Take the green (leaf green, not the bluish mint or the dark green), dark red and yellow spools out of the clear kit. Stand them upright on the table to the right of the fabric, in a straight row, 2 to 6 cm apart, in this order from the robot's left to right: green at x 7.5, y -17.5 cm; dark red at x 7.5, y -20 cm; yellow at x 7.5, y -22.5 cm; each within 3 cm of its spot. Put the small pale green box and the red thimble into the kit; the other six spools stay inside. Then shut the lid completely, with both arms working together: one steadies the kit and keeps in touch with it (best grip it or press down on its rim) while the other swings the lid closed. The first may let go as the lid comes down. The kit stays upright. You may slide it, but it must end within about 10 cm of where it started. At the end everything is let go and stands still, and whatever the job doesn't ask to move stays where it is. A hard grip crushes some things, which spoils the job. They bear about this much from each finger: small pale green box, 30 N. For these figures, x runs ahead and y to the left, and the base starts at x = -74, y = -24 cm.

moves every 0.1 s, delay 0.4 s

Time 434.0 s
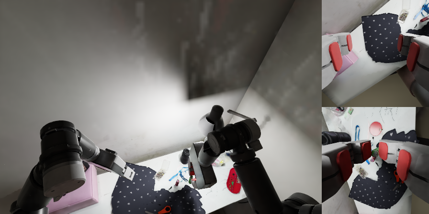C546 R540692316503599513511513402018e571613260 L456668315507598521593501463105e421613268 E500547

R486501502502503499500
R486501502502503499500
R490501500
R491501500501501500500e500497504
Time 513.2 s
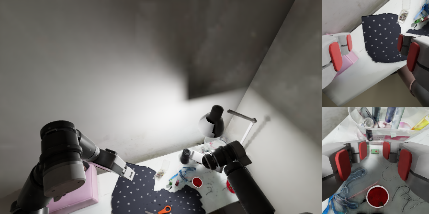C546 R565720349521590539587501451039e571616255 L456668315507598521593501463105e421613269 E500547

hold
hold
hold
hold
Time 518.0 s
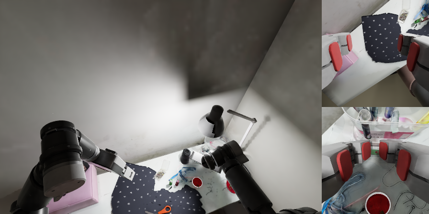C546 R566725350522590539586501449021e571615258 L456668315507598521593501463105e421613269 E500547

hold
hold
hold
hold
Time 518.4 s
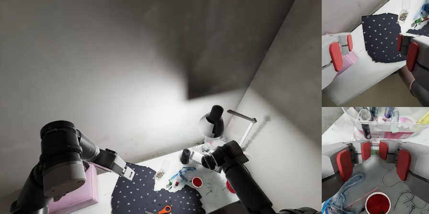C546 R566725350522590539586501449021e571615258 L456668315507598521593501463104e421613269 E500547

hold
hold
hold
hold
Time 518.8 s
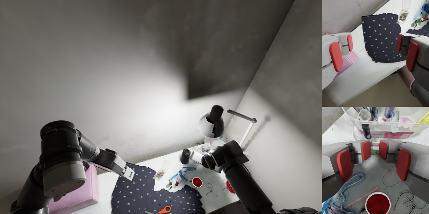C546 R566725350522590539586501449021e571615258 L456668315507598521593501463105e421613269 E500547

hold
hold
hold
hold
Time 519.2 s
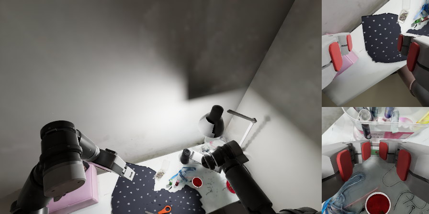C546 R566725350522590539586501449021e571615258 L456668315507598521593501463105e421613269 E500547

hold
hold
hold
hold
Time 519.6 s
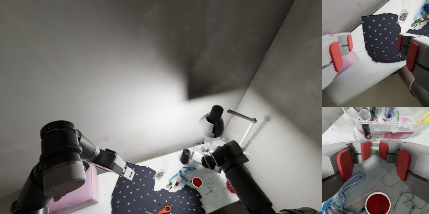C546 R566725350522590539586501449021e571615258 L456668315507598521593501463104e421613269 E500547

hold
hold
hold
hold
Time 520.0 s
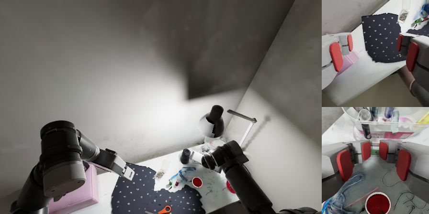C546 R566725350522590539586501449021e571615258 L456668315507598521593501463105e421613269 E500547

hold
hold
hold
hold
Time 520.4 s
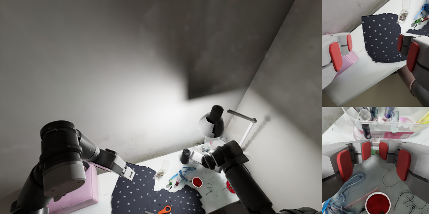C546 R566725350522590539586501449021e571615258 L456668315507598521593501463105e421613269 E500547

hold
hold
hold
hold
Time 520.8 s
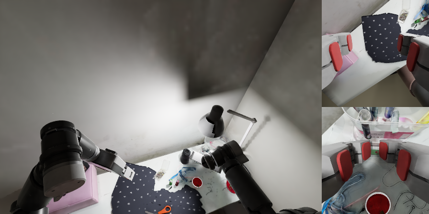C546 R566725350522590539586501449021e571615258 L456668315507598521593501463105e421613269 E500547

hold
hold
hold
hold
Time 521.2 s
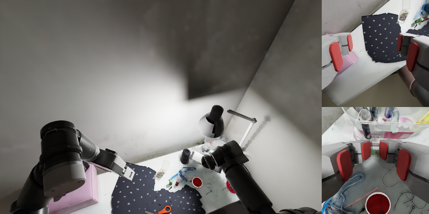C546 R566725350522590539586501449021e571615258 L456668315507598521593501463104e421613269 E500547

hold
hold
hold
hold
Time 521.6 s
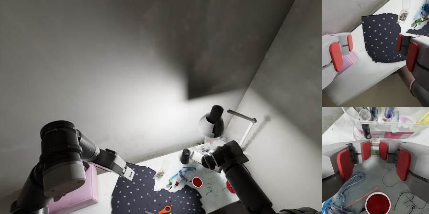C546 R566725350522590539586501449021e571615258 L456668315507598521593501463105e421613269 E500547

hold
hold
hold
hold
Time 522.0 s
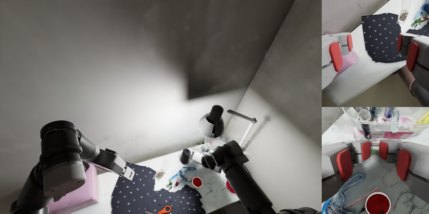C546 R566725350522590539586501449021e571615258 L456668315507598521593501463105e421613269 E500547

hold
hold
hold
hold
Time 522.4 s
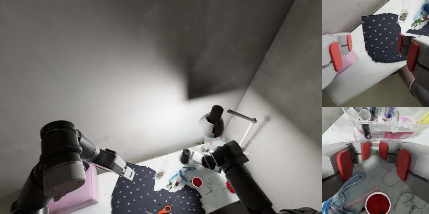C546 R566725350522590539586501449021e571615258 L456668315507598521593501463105e421613269 E500547

hold
hold
hold
hold
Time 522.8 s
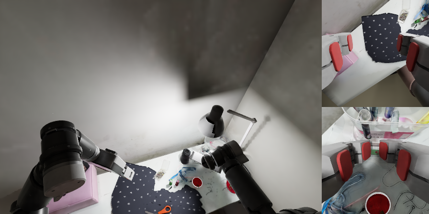C546 R566725350522590539586501449021e571615258 L456668315507598521593501463104e421613269 E500547

hold
hold
hold
hold
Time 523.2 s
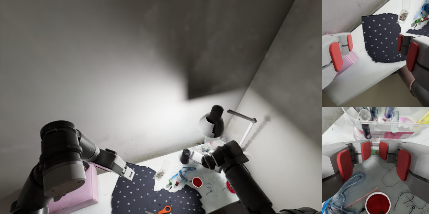C546 R566725350522590539586501449021e571615258 L456668315507598521593501463105e421613269 E500547

hold
hold
hold
hold
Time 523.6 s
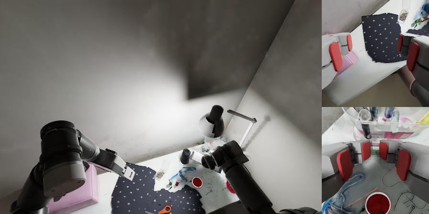C546 R566725350522590539586501449021e571615258 L456668315507598521593501463105e421613269 E500547

hold
hold
hold
hold
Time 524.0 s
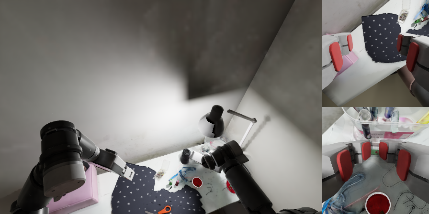C546 R566725350522590539586501449021e571615258 L456668315507598521593501463104e421613269 E500547

hold
hold
hold
hold
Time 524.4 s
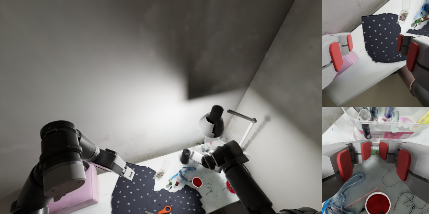C546 R566725350522590539586501449021e571615258 L456668315507598521593501463105e421613269 E500547

hold
hold
hold
R500500500500500500510
